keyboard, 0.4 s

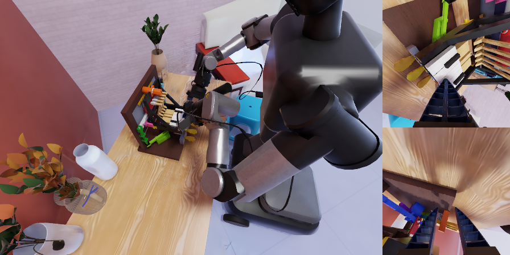R -4 742 631, -32 82 -48, 95 29 -14, 37. L -37 623 489, -51 76 40, -60 -64 48, 0. Camera 796, -1 83 56, 100 1 0

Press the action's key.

R> x1 L> f5
